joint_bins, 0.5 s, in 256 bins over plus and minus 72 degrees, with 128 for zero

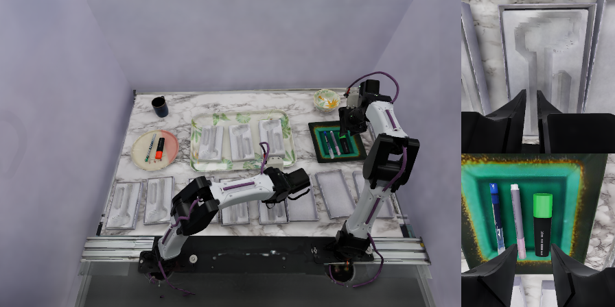R joints -14 118 100 -51 -5 -14, 442 -410 88, 38 -1 -93, 0 -100 1, 39. L joints -69 118 93 -55 -28 -66, 199 -66 58, 49 3 -87, -1 -100 -4, 13. Camera -151 58 962, 51 1 -86, -4 -100 -3

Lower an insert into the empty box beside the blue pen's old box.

164 133 138 123 148 160 141 143 92 90 139 134 152 137
